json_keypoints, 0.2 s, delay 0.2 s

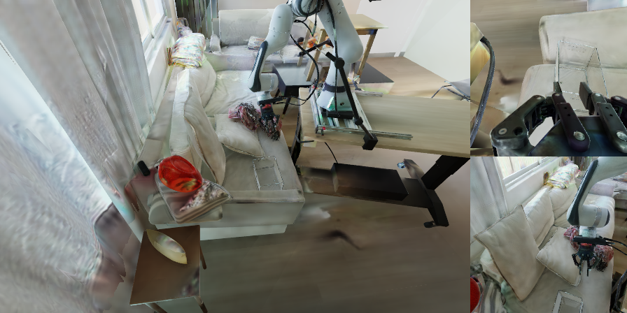R 337 229 298, -34 70 -63, 93 33 -13, 32. Camera 385 1268 1098, 12 -70 -71, -99 -17 0
{"arm": {"points": [377.5, 145.0, 373.8, 313.1, 220.5, 301.7, 361.2, 237.6, 295.0]}}

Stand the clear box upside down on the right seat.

{"arm": {"points": [370.6, 151.5, 313.2, 308.4, 231.4, 243.8, 357.3, 246.7, 236.8]}}
